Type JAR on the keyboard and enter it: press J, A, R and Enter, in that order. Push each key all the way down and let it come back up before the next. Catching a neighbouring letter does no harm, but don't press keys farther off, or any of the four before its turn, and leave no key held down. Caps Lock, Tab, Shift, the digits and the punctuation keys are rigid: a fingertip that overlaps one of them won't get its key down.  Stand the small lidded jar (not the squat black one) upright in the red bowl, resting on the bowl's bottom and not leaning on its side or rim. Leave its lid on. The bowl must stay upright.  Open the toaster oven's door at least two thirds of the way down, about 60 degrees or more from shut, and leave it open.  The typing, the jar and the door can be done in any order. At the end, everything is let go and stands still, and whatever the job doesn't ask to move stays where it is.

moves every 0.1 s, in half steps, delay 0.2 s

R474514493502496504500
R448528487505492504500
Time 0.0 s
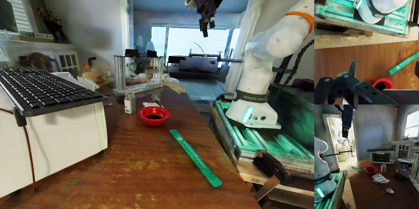C524 R560484425525591466492467406089e643419387

R440532484505492506500
R427540477505490506500
R420542477505490509500
R414546473505490509500
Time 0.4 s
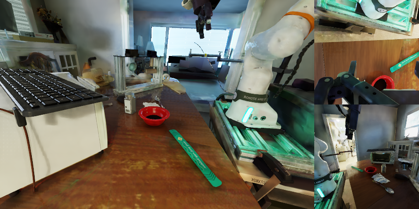C524 R555487424524592470496470405089e641418388

R432534479504492507500
R432534479504492507500
R428536479504492507500
R417542476505490509500
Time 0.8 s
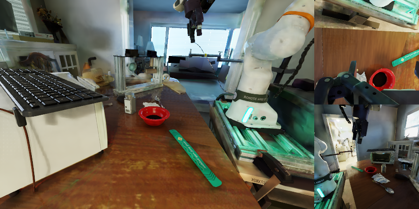C524 R543493421523594474503473404089e635415390

R434534478504492507500
R432536479504492507500
R428538479505490509500
R417542476505490509500
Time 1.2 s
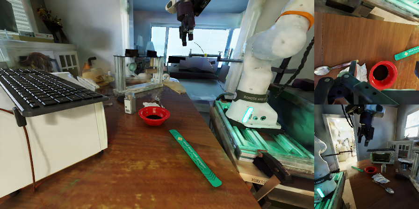C524 R533498418520595478508476403089e630414392

R434534478504492507500
R432536479504490507500
R426536480504490507500
R415538477503488510500
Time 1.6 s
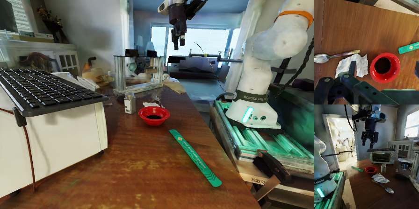C524 R524504416518597482513480403089e624412393

R429528481501490506500
R425530483504488507500
R418532482505486509500
R410538479507484512500
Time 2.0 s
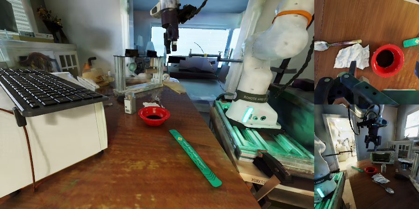C524 R514510413515598486519484403089e616411393

R427530482505488509500
R428534484505488509500
R425538485506486508500
R415544484507484510500
